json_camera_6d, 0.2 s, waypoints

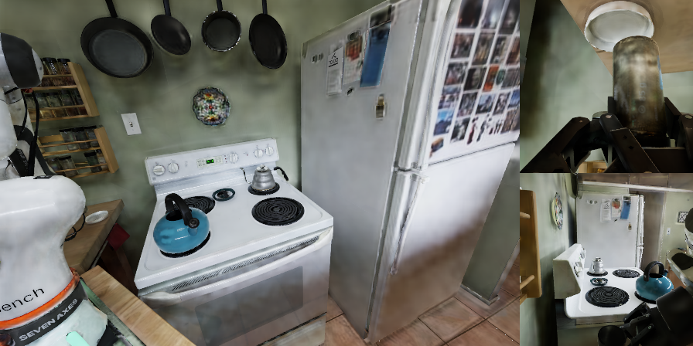R -831 124 880, 1 31 95, -100 9 -2, 45. Camera 502, -8 -93 -37
{"arm": {"position": [-0.831, 0.124, 0.880], "rotation": [0.093, 0.946, -0.310, -0.996, 0.091, -0.019], "gripper": 0.045}}

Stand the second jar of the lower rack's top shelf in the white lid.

{"arm": {"position": [-0.832, 0.125, 0.883], "rotation": [0.097, 0.945, -0.312, -0.995, 0.096, -0.019], "gripper": 0.005}}
